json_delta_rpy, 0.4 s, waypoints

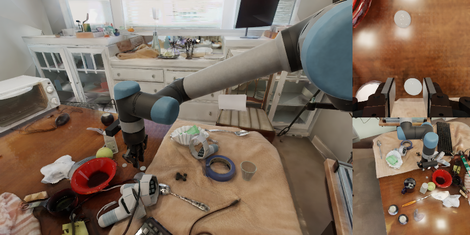R 743 192 41, 1 0 -100, 20 -98 0, 28. Camera 370 510 511, 46 -72 -52, -85 -53 -1

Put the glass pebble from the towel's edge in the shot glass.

{"arm": {"position": {"x": -5.4, "y": -4.7, "z": -6.9}, "rotation": {"roll": -0.2, "pitch": 0.1, "yaw": -1.7}}}
